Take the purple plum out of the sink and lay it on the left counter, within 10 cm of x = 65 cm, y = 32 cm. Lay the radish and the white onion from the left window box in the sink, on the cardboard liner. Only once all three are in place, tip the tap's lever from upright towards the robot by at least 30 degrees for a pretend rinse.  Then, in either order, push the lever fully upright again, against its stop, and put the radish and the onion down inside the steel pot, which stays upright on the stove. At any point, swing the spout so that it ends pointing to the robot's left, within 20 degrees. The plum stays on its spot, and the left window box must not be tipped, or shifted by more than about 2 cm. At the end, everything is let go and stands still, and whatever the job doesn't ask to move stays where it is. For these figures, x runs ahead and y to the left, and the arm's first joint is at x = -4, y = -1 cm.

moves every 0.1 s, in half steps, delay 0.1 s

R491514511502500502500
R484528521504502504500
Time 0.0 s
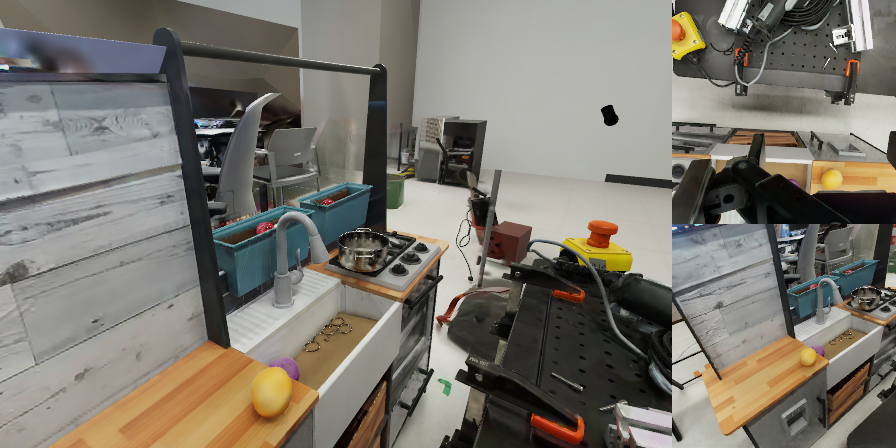C520 R555472354515597483454492411089e639389295

R473548538507502509487
R466562550507502511487
R471558548507502509491
R470562552507502509489
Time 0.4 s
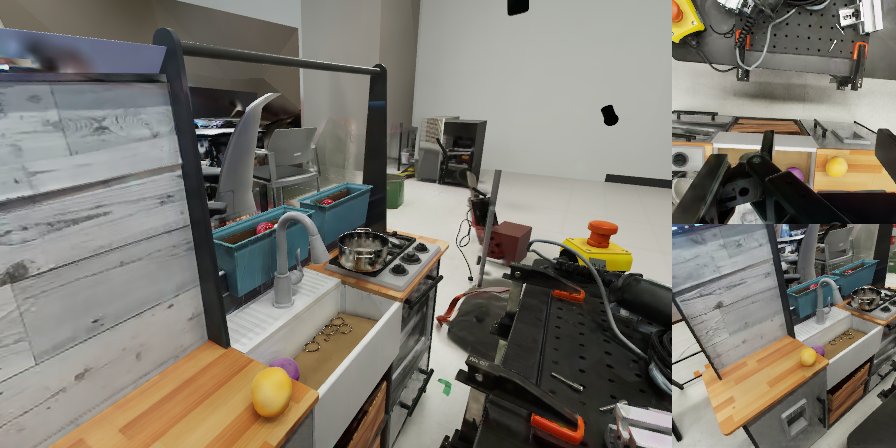C520 R551478359511598486453493412075e637389296

R468564556509502509489
R466568560509502511489
R476552548507500509500
R474552548507500509490
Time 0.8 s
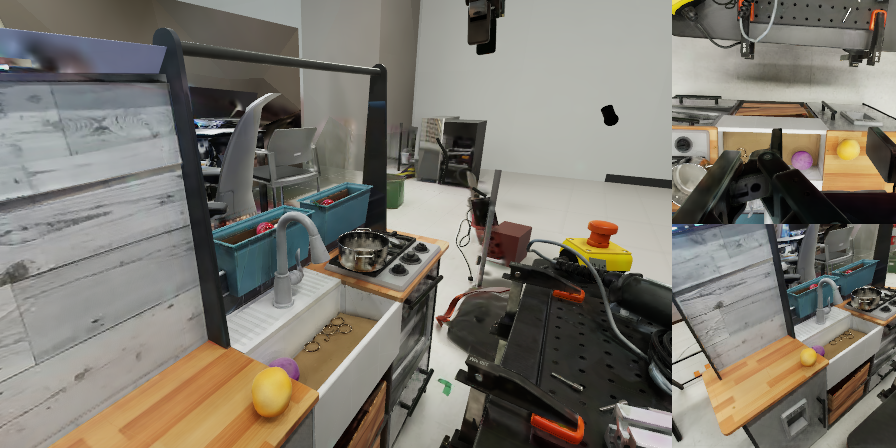C520 R546487365506599490452494413065e632388300

R470554552509500509490
R466562558509500511490
R475552546507500509500
R474556550507500509489
